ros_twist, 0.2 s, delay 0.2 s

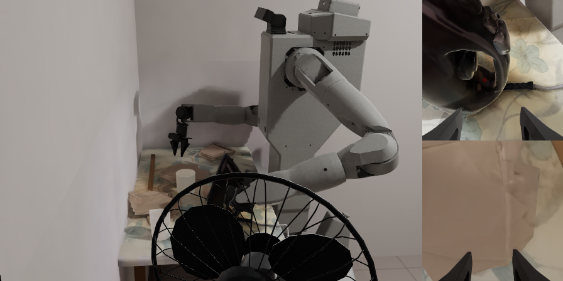R 492 -304 79, 17 30 -94, 88 -48 0, 35. L 295 365 160, -13 -88 -46, -90 30 -32, 49. Camera 551 1733 893, -10 -93 -34, -99 11 0

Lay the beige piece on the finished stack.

right_twist: {linear: {x: -0.036, y: 0.145, z: -0.042}, angular: {x: 0.28, y: -0.26, z: -0.15}}
right_gripper: {position: 0.036}
left_twist: {linear: {x: 0.000, y: 0.000, z: 0.000}, angular: {x: 0.00, y: 0.00, z: 0.00}}
left_gripper: {position: 0.050}
